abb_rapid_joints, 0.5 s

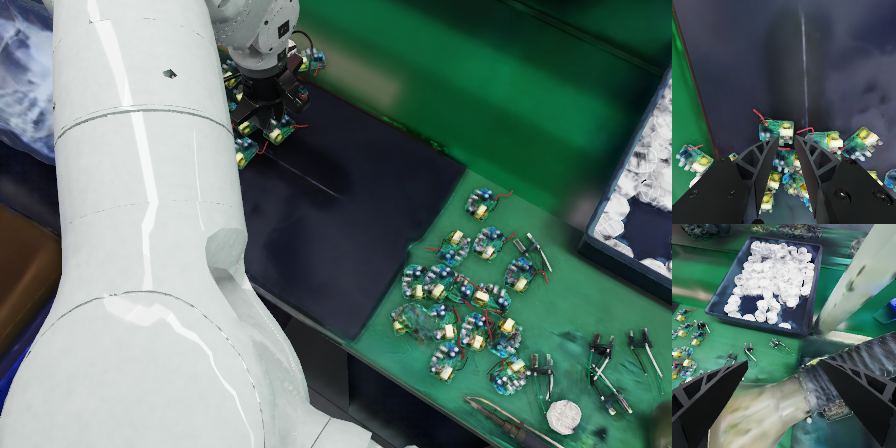R joints -21 12 0 -131 96 37 -20, 357 -316 229, 53 14 -83, 25 -97 -1, 89. L joints -12 -47 85 -63 -44 -17 -33, 388 497 56, 0 0 -100, -100 8 0, 30. Camera 39 141 805, 31 20 -93, 55 -83 0
T_ROB_R: MoveAbsJ [-21.2,11.9,-0.2,-130.7,95.9,36.6,-19.6], vmax, fine, tool0;
T_ROB_R: g_MoveTo 89.3;
T_ROB_L: MoveAbsJ [-11.7,-46.6,85.2,-63.3,-44.1,-17.4,-32.5], vmax, fine, tool0;
T_ROB_L: g_MoveTo 30.0;

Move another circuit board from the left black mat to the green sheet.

T_ROB_L: MoveAbsJ [-7.7,-47.4,84.0,-60.5,-43.7,-18.7,-31.1], vmax, fine, tool0;
T_ROB_L: g_MoveTo 30.2;
